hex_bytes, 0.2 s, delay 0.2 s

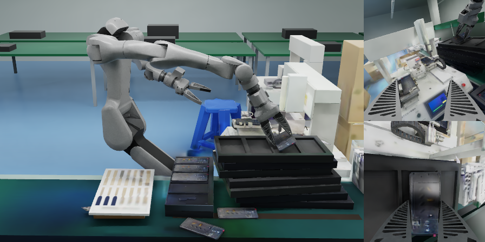R 426 653 1578, 53 85 -7, 85 -53 2, 70. L 123 615 2071, 88 35 -32, -42 27 -87, 119. Camera 922, 0 34 94, 100 0 0

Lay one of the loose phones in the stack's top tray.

7FF8007FF80180880749C800800800800800800024
